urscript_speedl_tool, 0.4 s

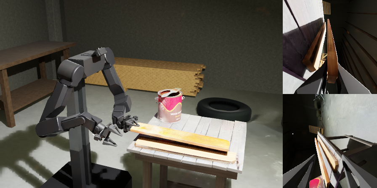R -129 791 1432, 84 43 -34, -43 90 8, 71. L -22 806 1619, 80 -1 -60, -2 -100 -1, 17. Base. Camera 888, 0 34 94, 100 0 0

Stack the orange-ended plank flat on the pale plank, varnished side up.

speedl(in_tool([0.000, 0.000, 0.000, 0.00, 0.00, 0.00]), a=5) # right
rq_move(73) # right
speedl(in_tool([-0.048, -0.014, 0.037, 0.03, 0.02, 0.01]), a=5) # left
rq_move(255) # left
set_base([0.000, 0.000, -0.002])
